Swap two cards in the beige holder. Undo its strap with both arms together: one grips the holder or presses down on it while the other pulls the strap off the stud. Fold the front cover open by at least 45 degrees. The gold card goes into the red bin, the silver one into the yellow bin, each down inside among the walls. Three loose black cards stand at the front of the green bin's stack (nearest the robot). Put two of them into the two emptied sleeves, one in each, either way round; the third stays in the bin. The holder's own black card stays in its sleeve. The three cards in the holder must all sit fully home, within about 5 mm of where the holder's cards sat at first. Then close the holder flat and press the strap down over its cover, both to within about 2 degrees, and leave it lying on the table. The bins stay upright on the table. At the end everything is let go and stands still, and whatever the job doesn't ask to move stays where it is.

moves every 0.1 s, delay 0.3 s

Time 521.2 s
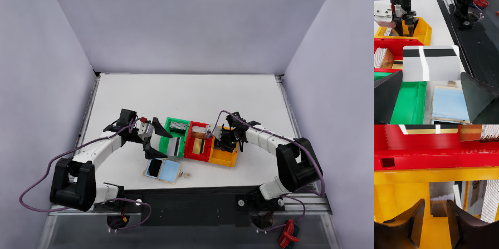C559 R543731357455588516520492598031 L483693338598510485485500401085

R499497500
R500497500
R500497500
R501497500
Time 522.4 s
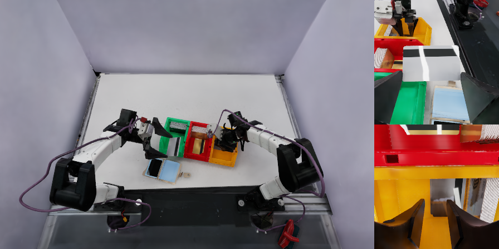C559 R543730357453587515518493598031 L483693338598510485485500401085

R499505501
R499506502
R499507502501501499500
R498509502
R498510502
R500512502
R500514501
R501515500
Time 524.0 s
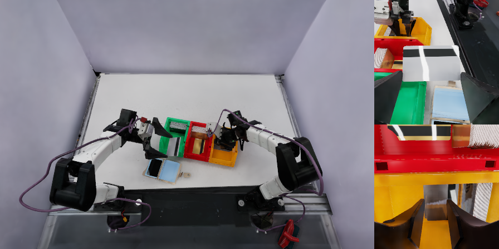C559 R542731359452586518519491598031 L483693338598510485485500401085

hold
hold
hold
hold
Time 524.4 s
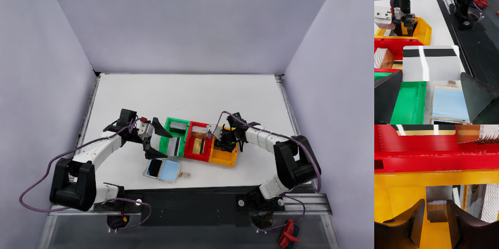C559 R543734359453587517520491598031 L483693338598510485485500401085

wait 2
R500501499
R500502499
R500502499
R500502500
R500502500
R500502501
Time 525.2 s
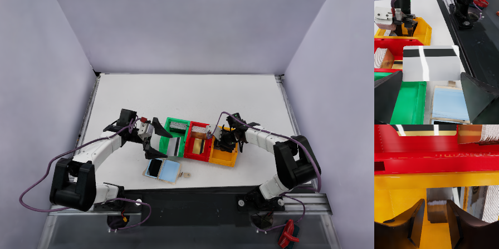C559 R543734358454587517520492598031 L483693338598510485485500401085

R500502500
R499502501
R499502501
R499502501
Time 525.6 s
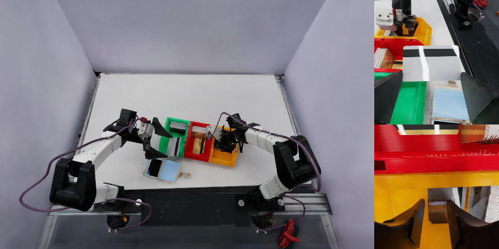C559 R543735358454587517520492598031 L483693338598510485485500401085

R500502501
R500502501
R500502501
R500502501
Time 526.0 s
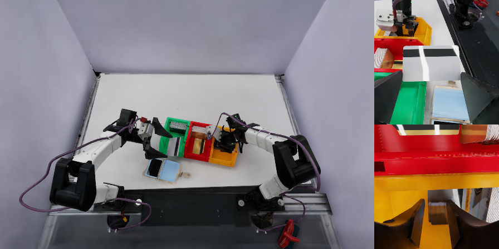C559 R542735358454587517520492598031 L483693338598510485485500401085

R500502501
R500502501
R500502501
R500502501
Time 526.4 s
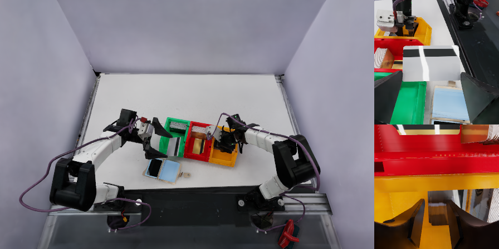C559 R542736358454587517520492598031 L483693338598510485485500401085

R500503501
R500503500
R500500500
R500500500
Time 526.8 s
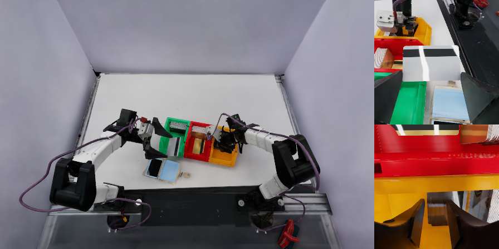C559 R542736358453587517520491598031 L483693338598510485485500401085

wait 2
R500500500
R500500501500500500500
R501500502
R501500503
R501500503
R501500504
R501500504501500500500
R501500505
R501500505
R501500505
R501500504
R501500504
R501500504
R501500504
R501500504
R501500504
R501500504
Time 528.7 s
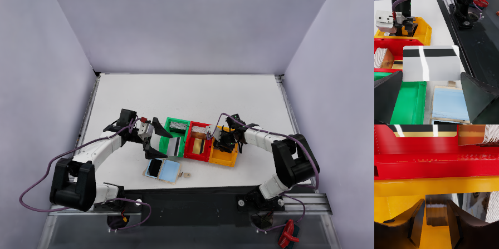C559 R542736359453587518520491598031 L483693338598510485485500401085

R501500504
R501500503
R501499503502500499500
R501499503503500499500
R501499503504500499500
R502499503504500499500
R502498502505500499500
R502498502505500499500
R501498502505500499500
R502499502504500499500
R502498502503500499500
R502498502503500499500
R502498502503500499500
R501498502503500499500
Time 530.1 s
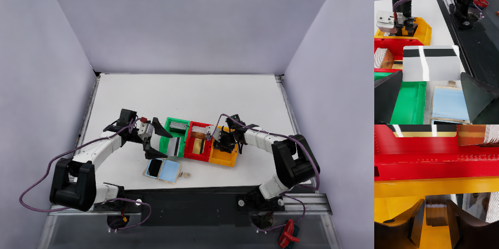C559 R542736359454587519519489598031 L483693338598510485485500401085

R501498502503500500500
R501498502
R501498502
R500499502
R500499502
hold
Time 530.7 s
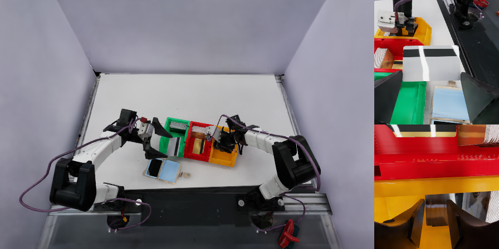C559 R542736359453586520519488597031 L483693338598510485485500401085

hold
hold
hold
hold
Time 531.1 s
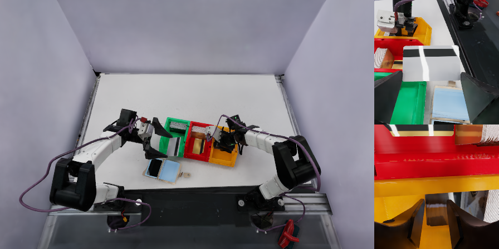C559 R542736359454586521520486597031 L483693338598510485485500401085

R500499501
hold
R500499501
R500499502
R500499502
R500499502
R499499503
R499499503
R499499504
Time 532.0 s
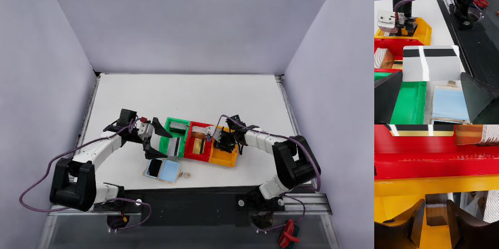C559 R542736360454586521519486597031 L483693338598510485485500401085

R499499503
R499499503
R499500502
R499500502
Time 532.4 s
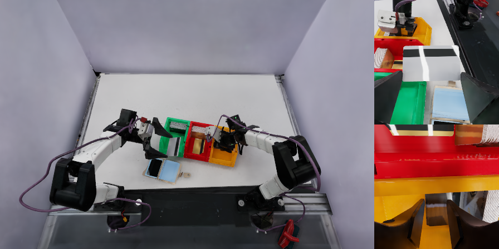C559 R542736360454586522518485597031 L483693338598510485485500401085

hold
hold
hold
hold
hold
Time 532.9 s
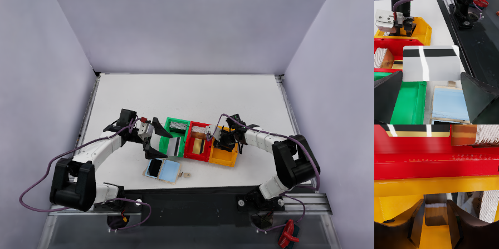C559 R542736361454586522518485597031 L483693338598510485485500401085

R499500498
R499500497
R499500497
R499500496
R499500495
R499499495
R499500495
R500500494
R500500494
R500501495
R500501495
R500501495
R501501495
R501501495
R500501496
hold
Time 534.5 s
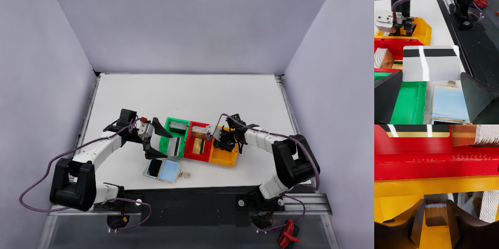C559 R542736360454586521519486597031 L483693338598510485485500401085

hold
hold
R499500500
R499500501
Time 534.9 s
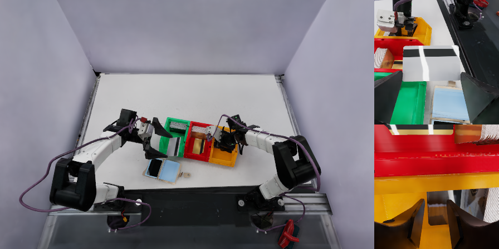C559 R543736359454586521519487597031 L483693338598510485485500401085

R500500502
R500500503
R500500503
R500500504
R500500504
R500500505
R501501505
R501501506
R501500506
R501501507
R501500507
R501500507
R501500507
R501500507
R500500506
R499500505
R500500503
R501500503
R501500502
R501500502
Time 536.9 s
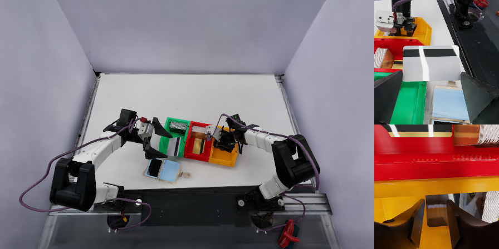C559 R542736360454586521519487597031 L483693338598510485485500401085

hold
hold
hold
R501501502
